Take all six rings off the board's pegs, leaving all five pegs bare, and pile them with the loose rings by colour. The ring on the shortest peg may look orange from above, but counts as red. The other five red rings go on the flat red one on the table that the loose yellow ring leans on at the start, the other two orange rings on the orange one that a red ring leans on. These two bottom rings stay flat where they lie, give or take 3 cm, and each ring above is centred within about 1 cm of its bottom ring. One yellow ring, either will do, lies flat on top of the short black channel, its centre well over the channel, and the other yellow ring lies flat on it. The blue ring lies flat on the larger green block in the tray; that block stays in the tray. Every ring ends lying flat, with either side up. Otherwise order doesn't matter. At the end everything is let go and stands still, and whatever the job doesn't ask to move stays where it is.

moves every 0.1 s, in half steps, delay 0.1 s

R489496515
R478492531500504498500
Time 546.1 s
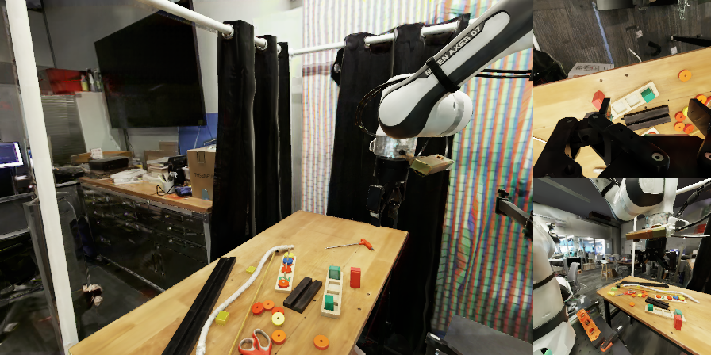C513 R573571403494600500424495435081e622456304

R463486554
R446482575500508496500
R446486573498508496500
R442488579496508496500
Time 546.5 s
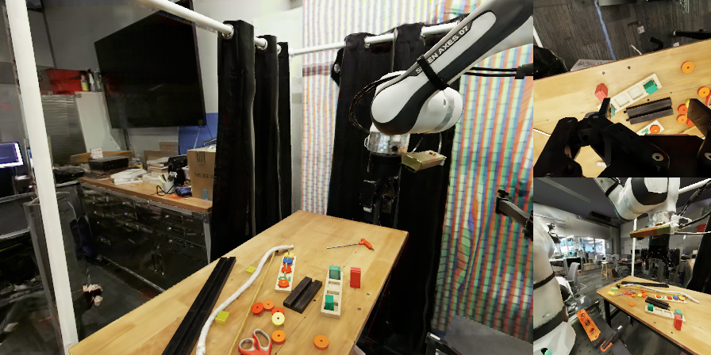C513 R570569408494600502423497436081e620455308

R440488581496508496500
R442486579494508496500
R440484581494510494500
R437482583494510494500
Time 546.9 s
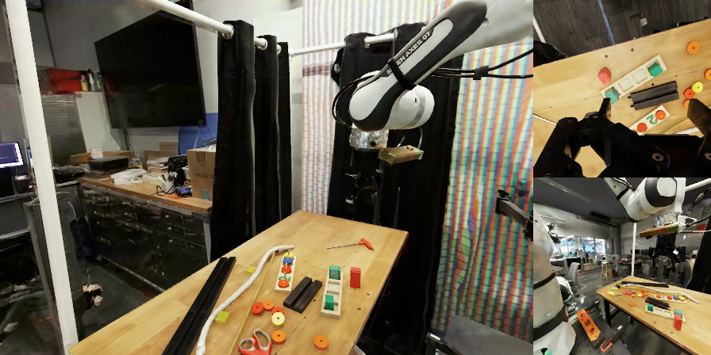C513 R562567419496600502421498438081e612455317

R440484579494510494500
R444486573494508496500
R448488565494508496500
R457488556494508496500
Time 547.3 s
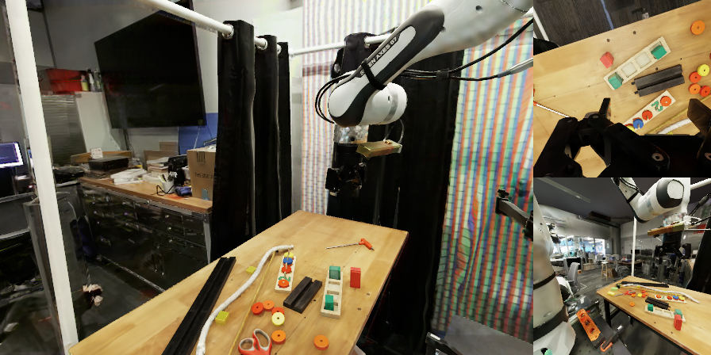C513 R555564429498600502419500441081e605456326

R461488546494506496500
R466490536494506498500
R470490530496506498500
R475492525496504500500
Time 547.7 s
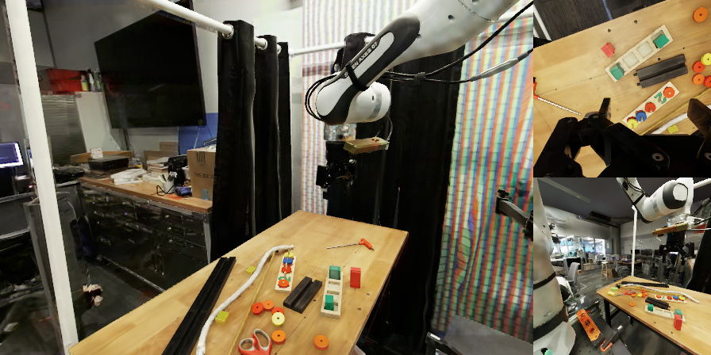C513 R551563435499600502418501443081e600457332

R477492521496504500500
R479490519496504500500
R479490519496504498500
R479492517494504498500
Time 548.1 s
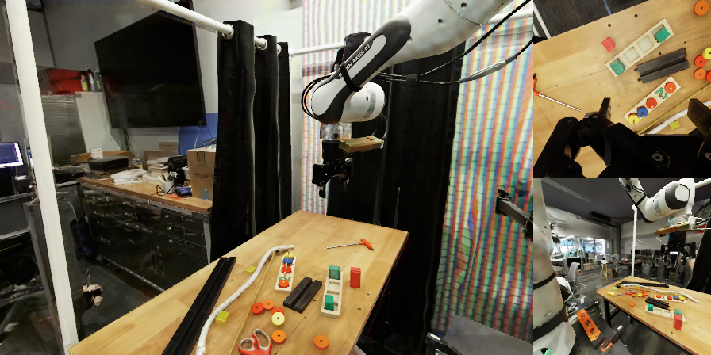C513 R549563438500600502417501444081e598458334

R481494513494504500500
R483496509
R488496505
R490494503
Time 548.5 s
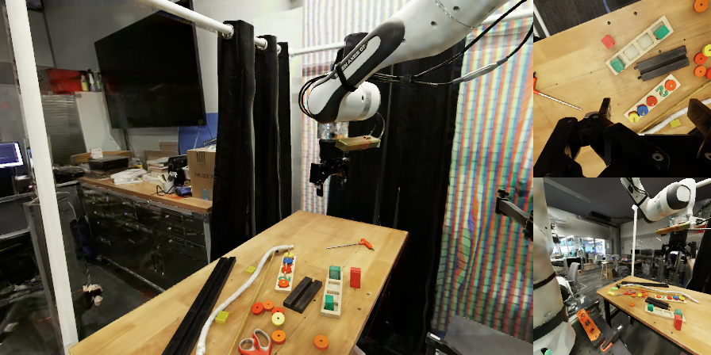C513 R548563440500600501417501444081e597459336

R490494503
R492494504
R494498502
hold
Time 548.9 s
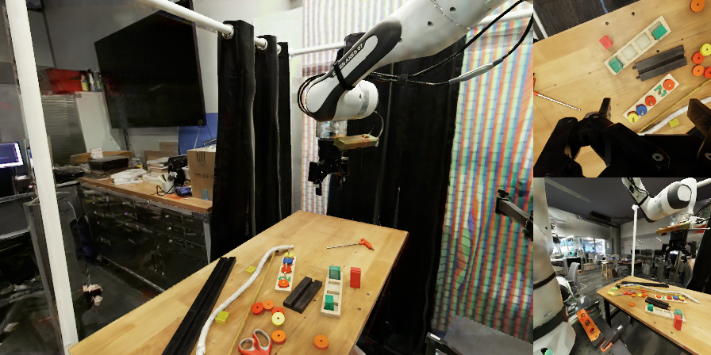C513 R547562440500600500416500445081e596459336

hold
hold
hold
hold
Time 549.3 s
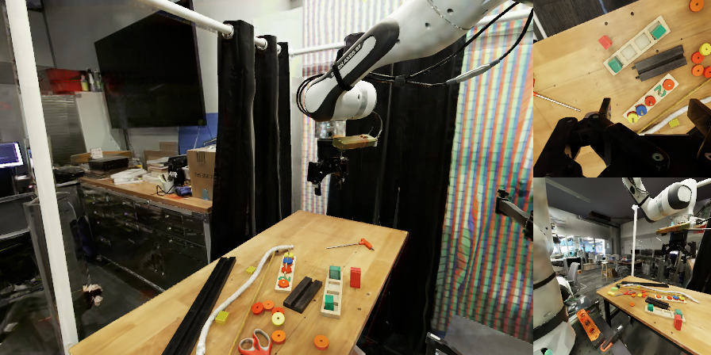C513 R547562440500600499416500445081e596459337

hold
R491512512502504500500
R483526525502508500500
R470544542502514500500
R459560560502516500500
R456562566504516500500
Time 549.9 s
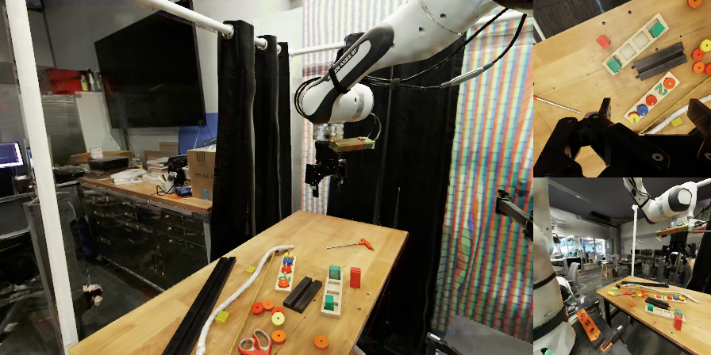C513 R545565442500600498414499449081e593461340

R454568572504518500500
R452568576504518500500
R452566576504518500500
R452566580506520500500
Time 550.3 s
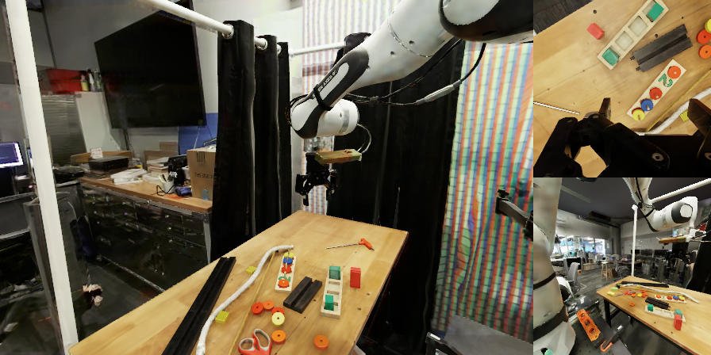C513 R539574449500600497410499457081e586466348

R450566581506520500500
R452564580506520500500
R452566582506520500495
R452568582506520500495
